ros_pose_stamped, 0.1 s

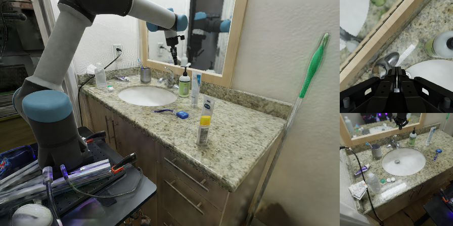R 763 156 189, 21 -10 -97, -75 -65 -10, 3. Camera -92 -575 375, 66 60 -45, 68 -73 3
pose: {position: {x: 0.7633, y: 0.1564, z: 0.1894}, orientation: {x: 0.901, y: -0.418, z: 0.116, w: 0.000}}
gripper: {position: 0.0035}

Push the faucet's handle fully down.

pose: {position: {x: 0.7677, y: 0.1999, z: 0.1750}, orientation: {x: 0.899, y: -0.417, z: 0.131, w: 0.000}}
gripper: {position: 0.0037}
